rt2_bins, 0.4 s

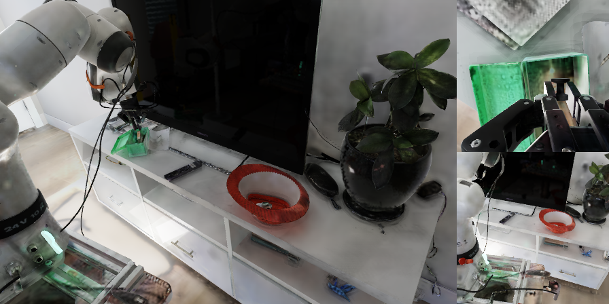R 649 332 90, 14 8 -99, 44 -90 -1, 18. Camera -173 -640 685, 72 44 -54, 48 -88 -8

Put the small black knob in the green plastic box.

0 129 128 113 128 128 129 254
